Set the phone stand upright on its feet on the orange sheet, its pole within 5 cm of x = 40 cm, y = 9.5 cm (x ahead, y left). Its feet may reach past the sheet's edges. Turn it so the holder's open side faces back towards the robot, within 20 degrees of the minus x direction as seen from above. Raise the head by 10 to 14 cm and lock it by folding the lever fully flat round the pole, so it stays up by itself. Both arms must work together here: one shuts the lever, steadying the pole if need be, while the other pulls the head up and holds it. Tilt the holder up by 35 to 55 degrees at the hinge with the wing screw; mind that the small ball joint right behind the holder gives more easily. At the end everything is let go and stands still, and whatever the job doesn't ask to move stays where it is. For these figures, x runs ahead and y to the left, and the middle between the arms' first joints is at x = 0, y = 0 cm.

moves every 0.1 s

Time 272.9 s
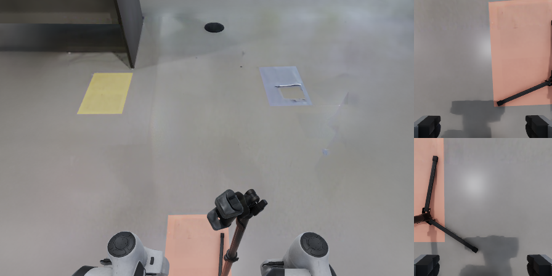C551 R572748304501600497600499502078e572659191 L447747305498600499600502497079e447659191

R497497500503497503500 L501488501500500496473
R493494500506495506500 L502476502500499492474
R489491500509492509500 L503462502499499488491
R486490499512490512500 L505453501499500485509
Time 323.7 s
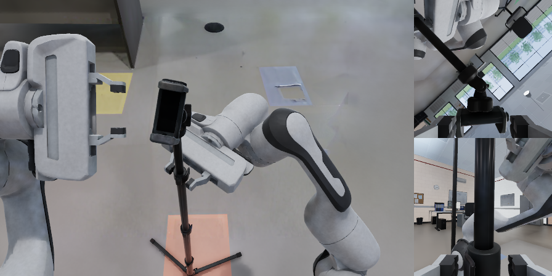C551 R487617319438498422422498562044e585680283 L472568320600501500501432573050e440655242

R503498502499497498500
R502498502
R501497502
R501498501
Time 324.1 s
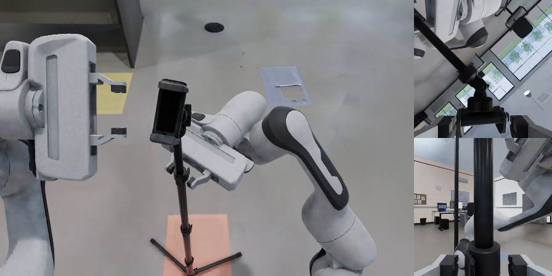C551 R487616320439499421421500561044e583681284 L473568320600501500501432573050e440655242

R501498500
hold
hold
hold
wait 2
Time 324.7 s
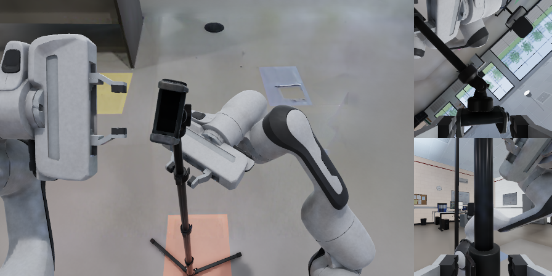C551 R487616320439499420420500561044e582681284 L473568320600501500501432573050e440655242

R500501499500500500473
R500501499500500500473
R500501499500500500487
R500501499500500500490
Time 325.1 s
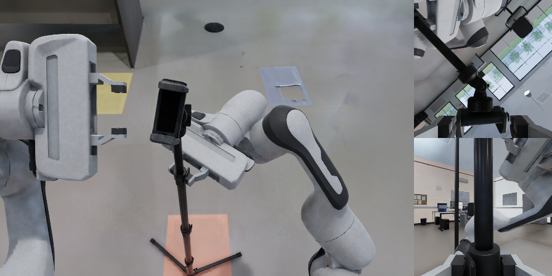C551 R487616320439499420420500561028e582681284 L473568320600501500501432573050e440655242

R500501499500500500490
R500501499500500500490
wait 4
R500501499500498500490
R500501499500495500490
R500501499500493500490
R500501499499490500490
R500501500499491500490
R500501501499493500490
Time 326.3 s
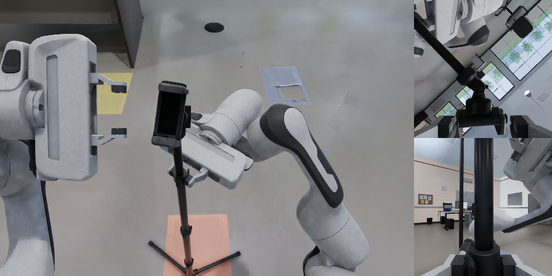C551 R487616319444498417417499556028e579682285 L473568320600501500501432573050e440655242

R500501503499496500490
R502501505
R502501505
R502501505
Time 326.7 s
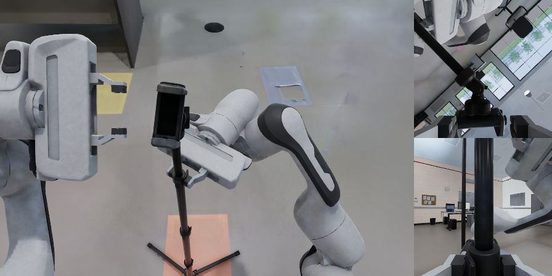C551 R487616318446498416416499554028e578682286 L473568320600501500501432573050e440655242

R502501505
R501501505
R501501504
R500501503
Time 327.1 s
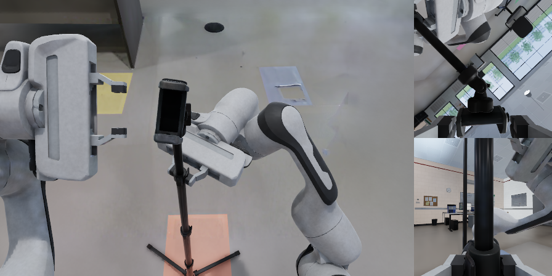C551 R488616319447497415415500553028e576683286 L473568320600501500501432573050e440655242

R500502502
hold
hold
hold
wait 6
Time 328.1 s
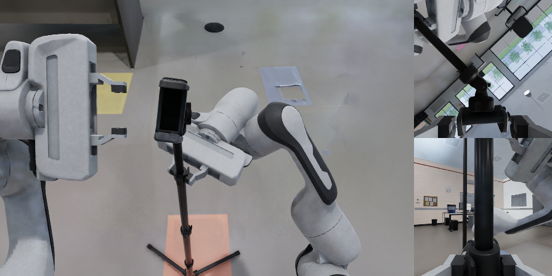C551 R488616320447497415415500553028e576683287 L473568320600501500501432573050e440655242

R500502500501501499527
R500502500501501499527
R500500500500500500520
R500496498
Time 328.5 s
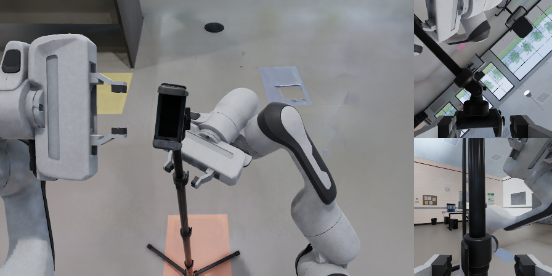C551 R488618321447498416416501553056e576683287 L473568320600501500501432573050e440655242

R499494496
R499494495
R499494495
R502496501500503500500
R505498507500506500500
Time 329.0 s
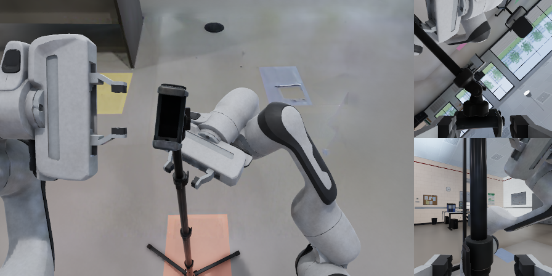C551 R488617320446499416416500554055e577683287 L473568320600501500501432573050e440655242

R511502519500512500500
R514504527500516500500
R513507526500515500500
R510509522501514501500
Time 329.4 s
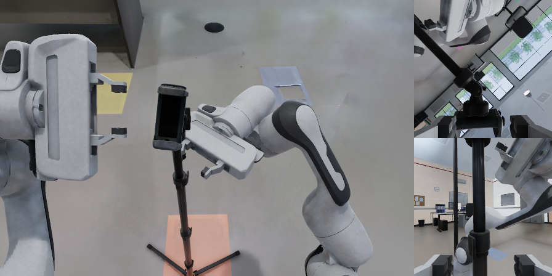C551 R494617328437498423423501563055e582683286 L473568320600501500501432573050e440655242

R505509518501512501500
R501509514501511501500
R500507511501509501500
R499507509501508501500
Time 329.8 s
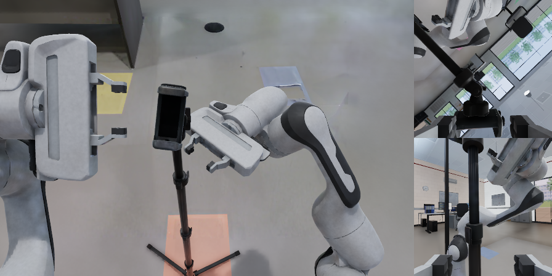C551 R496618332430498429429501570055e587682284 L473568320600501500501432573050e440655242

R499506508501507501500
R499506508501507501500
R500505508501507501500
R500505508502507501500
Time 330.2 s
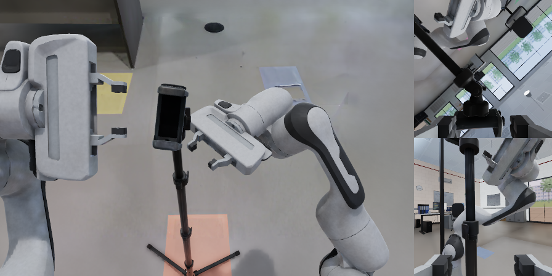C551 R498619335427498432432502573055e589682283 L473568320600501500501432573050e440655242

R499505506502506501500
R497504503502505501500
R496504502501503501500
R495504501501503501500
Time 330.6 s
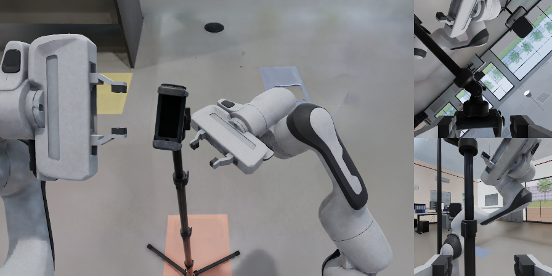C551 R498619336425498434434501575055e590682283 L473568320600501500501432573050e440655242

R495504501501503501500
R495503501501503501500
R497503500
R498502499
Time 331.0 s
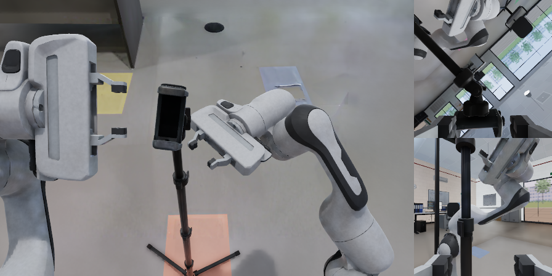C551 R497620336424498435435500576055e591681282 L473568320600501500501432573050e440655242

R500501499
R500500500
hold
hold
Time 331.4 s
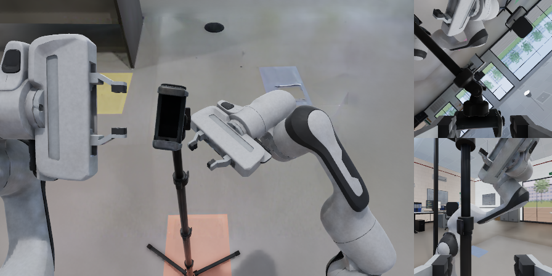C551 R497621336423499436436500577055e592681282 L473568320600501500501432573050e440655242

hold
hold
hold
hold
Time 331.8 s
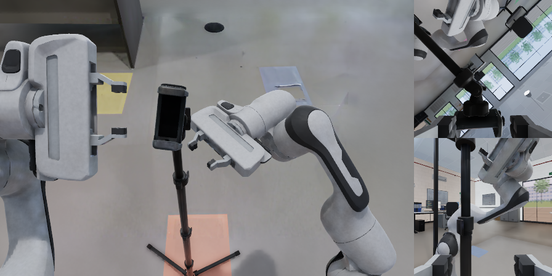C551 R497621336423499436436500577055e592681282 L473568320600501500501432573050e440655242

hold
hold
hold
hold
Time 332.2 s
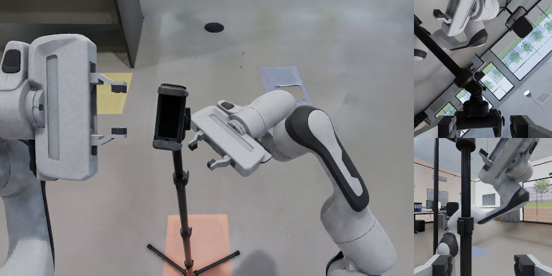C551 R497620336423498436436500577055e592681282 L473568320600501500501432573050e440655242

hold
hold
hold
hold
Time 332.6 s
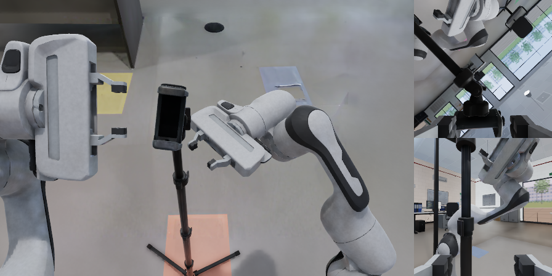C551 R497620336423498436436500577055e592681282 L473568320600501500501432573050e440655242

done
